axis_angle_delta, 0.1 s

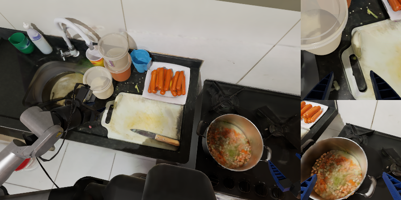R 236 -409 363, 74 33 -59, 40 -92 -2, 102. L 341 321 248, 57 -27 -78, -27 -95 14, 57. Camera 117 40 1026, 36 7 -93, 18 -98 0

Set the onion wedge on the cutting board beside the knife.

left position: 2.9 -3.4 -2.9; rotation: 0.85 -0.15 0.51 5.9; gripper: 5.6
